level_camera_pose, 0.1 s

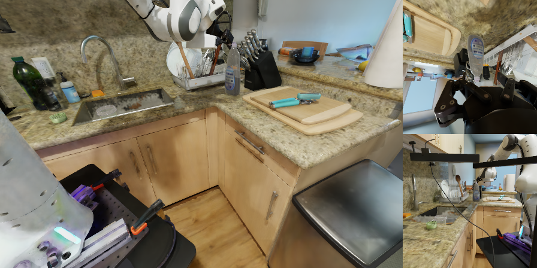R 90 89 864, 45 62 64, -82 0 57, 89. Camera 513, -3 55 84, 100 6 0
R522522466545562564418500557089

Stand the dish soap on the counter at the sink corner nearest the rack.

R526525470545562564418500557089
